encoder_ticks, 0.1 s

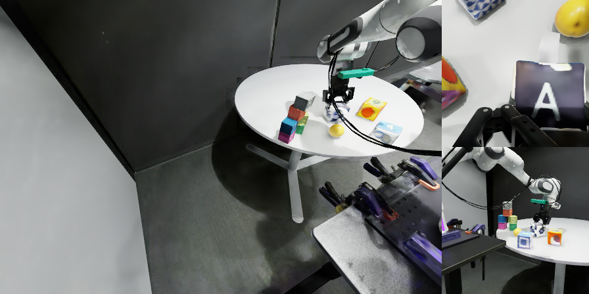R joints -9 71 -27 -60 23 100 -12, 581 -277 56, -40 15 -90, 36 93 0, 72. Camera 132 545 598, 65 -26 -71, -43 -90 -7
1943,2856,1745,1363,2315,3188,1910,72

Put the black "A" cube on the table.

1937,2866,1748,1378,2318,3188,1910,88
